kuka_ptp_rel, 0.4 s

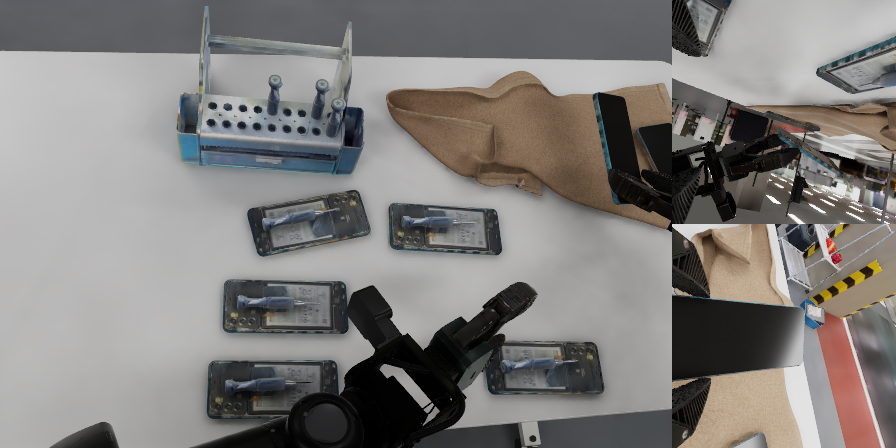R joints -11 -44 5 -82 -57 34 15, 579 -377 86, 78 34 -52, 17 -92 -35, 74. L joints -31 31 -80 -105 137 -14 1, 364 -175 110, 47 -85 -25, 35 -8 93, 94. Camera 152 207 889, 38 -16 -91, -6 -99 15

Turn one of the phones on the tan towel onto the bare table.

R: PTP_REL {A1 9.54, A2 2.23, A3 -4.76, A4 -5.08, A5 -4.43, A6 -6.03, A7 5.06}
R: GRIP(55.2)
L: PTP_REL {A1 -0.07, A2 0.11, A3 0.71, A4 5.01, A5 -6.68, A6 5.91, A7 -7.91}
L: GRIP(94.1)
